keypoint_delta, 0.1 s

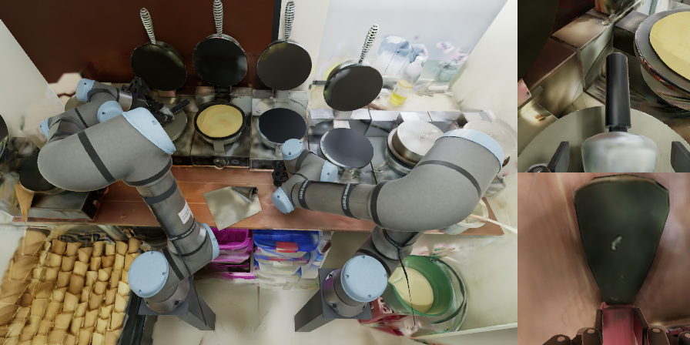R 203 992 556, 27 96 -5, 18 0 98, 30. L -365 801 847, 61 68 40, 56 -1 -83, 87. Camera 1018, 1 82 57, 100 -2 0

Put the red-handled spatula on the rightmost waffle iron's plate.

R495448501500499508497499491 L500449470497501506500500497
